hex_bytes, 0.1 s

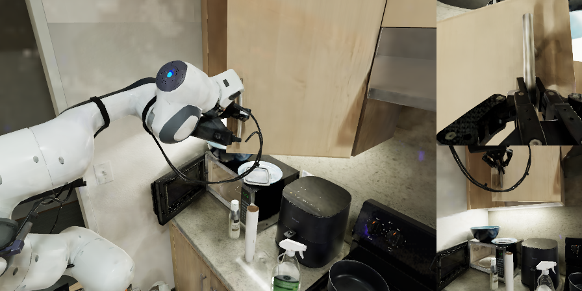R 69 269 785, 48 50 72, -84 1 55, 13. Camera 986, 0 42 91, 100 0 0

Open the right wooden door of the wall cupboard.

8417977847DA7FF7EEFFF
